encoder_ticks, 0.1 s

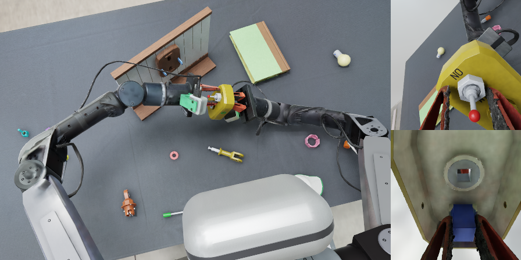R joints 1 146 -100 128 -68 31, 444 -101 220, 17 78 60, -98 13 12, 18. L joints -28 155 -90 -47 34 111, 457 -62 234, -13 -92 -36, -69 34 -64, 32. Camera 164 69 1029, 26 -7 -96, -25 -97 0
2062,3712,913,3506,1277,2400,18,1726,3812,1026,1509,2432,3314,32

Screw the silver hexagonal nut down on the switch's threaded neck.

2062,3712,913,3506,1278,2400,0,1718,3815,1022,1515,2441,3044,33
